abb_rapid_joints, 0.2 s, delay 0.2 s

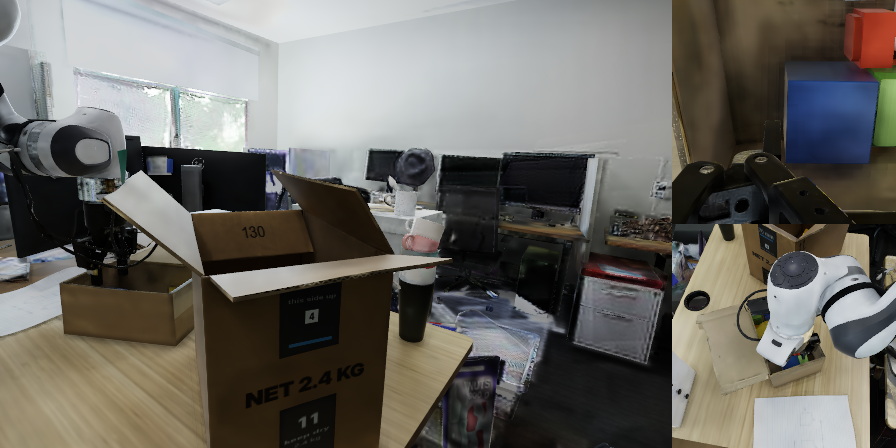R joints 18 9 8 -139 -2 149 -86, 442 214 93, -1 0 -100, -92 -40 1, 63. Camera 136 -593 382, 80 57 -20, 59 -81 5
MoveAbsJ [17.7,9.3,7.9,-139.0,-1.6,148.9,-85.8], vmax, fine, tool0;
g_MoveTo 62.7;

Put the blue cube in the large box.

MoveAbsJ [17.8,12.0,7.6,-139.6,-2.2,153.8,-85.1], vmax, fine, tool0;
g_MoveTo 63.0;
